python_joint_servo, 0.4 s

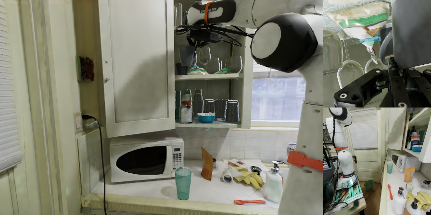R joints 6 -4 -24 -72 -8 128 23, 633 -231 813, 79 -35 -51, 52 82 24, 8. Camera -83 414 569, 86 -50 -10, -50 -86 -2
arm.servo_j([0.111, -0.076, -0.417, -1.260, -0.135, 2.239, 0.394])
arm.gripper.move(0.008)

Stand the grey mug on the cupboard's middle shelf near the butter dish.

arm.servo_j([0.051, 0.231, -0.468, -0.946, 0.021, 2.224, 0.357])
arm.gripper.move(0.000)
